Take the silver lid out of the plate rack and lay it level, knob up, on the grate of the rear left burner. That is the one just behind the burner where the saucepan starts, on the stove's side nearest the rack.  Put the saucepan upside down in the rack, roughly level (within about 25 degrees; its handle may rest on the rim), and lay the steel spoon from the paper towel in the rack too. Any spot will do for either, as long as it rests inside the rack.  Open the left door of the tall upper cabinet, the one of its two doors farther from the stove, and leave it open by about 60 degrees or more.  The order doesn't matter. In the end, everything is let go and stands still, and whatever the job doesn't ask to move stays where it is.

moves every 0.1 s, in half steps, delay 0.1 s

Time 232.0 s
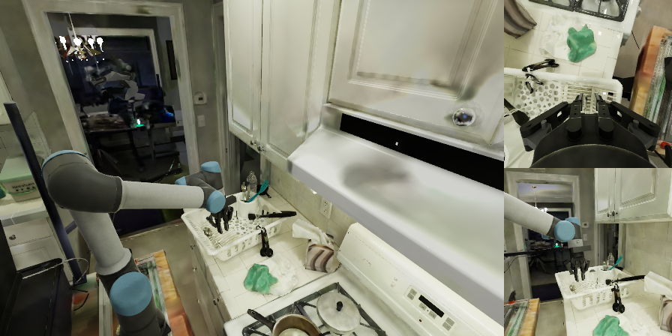C527 R470689463516597482425500433024

R565506365479486476526
R562508365479486476526
R557514361477486474523
R553516362476488473511
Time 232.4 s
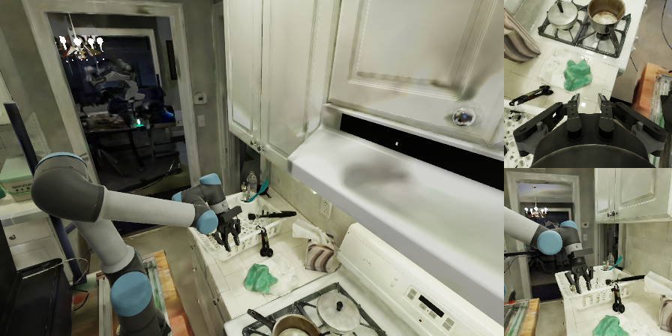C527 R482690438532590472432501427045

R550522361475490471500
R550522361477490470500
R549522359478490472500
R547524361476488473500
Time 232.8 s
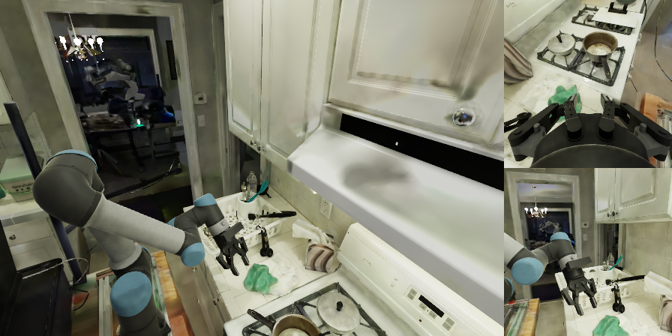C527 R492694413550578462438502422050

R543522373477490474500
R539522383479492476500
R529514415486494483500
R518512439489496488500
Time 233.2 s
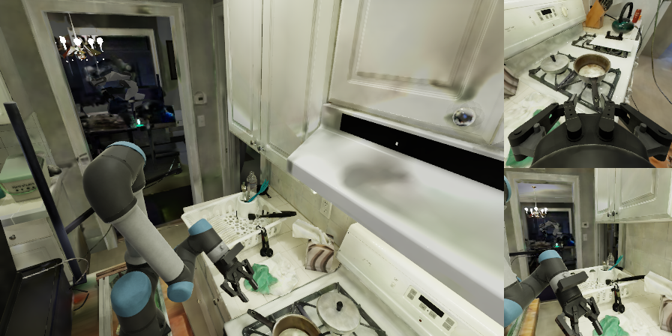C527 R500698391564563456443501418050

R510504472495498493500
R503504486
hold
hold
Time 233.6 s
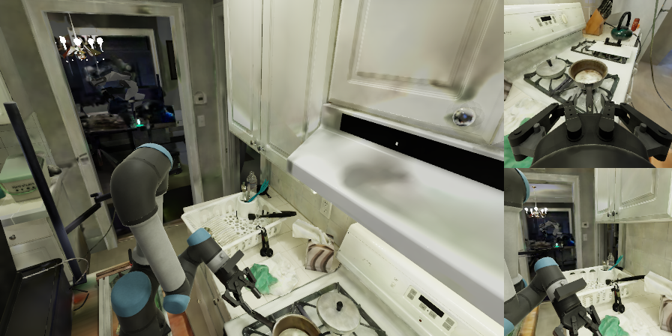C527 R501699385567559455445500417050

R505516494
R512532489500498500500
R520552484
R522558482
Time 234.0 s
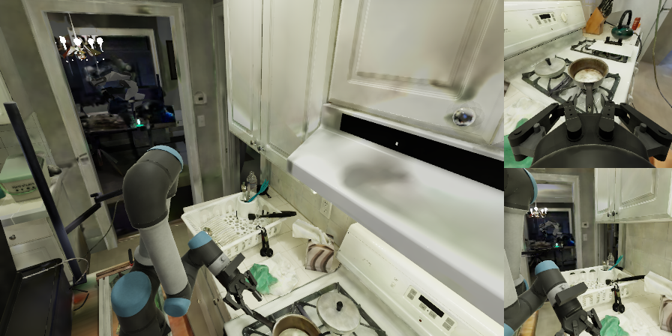C527 R503703384568559456445500416050

R520556484
R516546489
R513536491500498500460
R512534492500498500460
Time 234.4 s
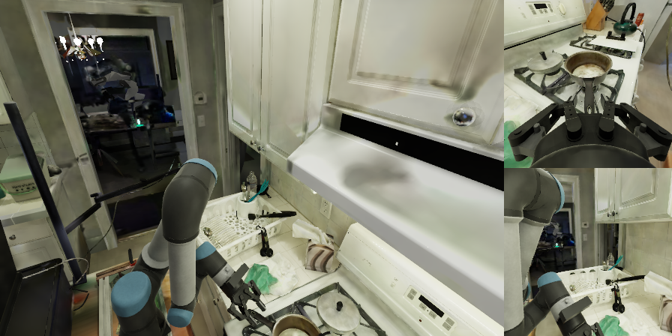C527 R506712382568559456446500416049

R507520493500500500460
R505508497500500500468
R502498499500500500480
R502498499500500500480
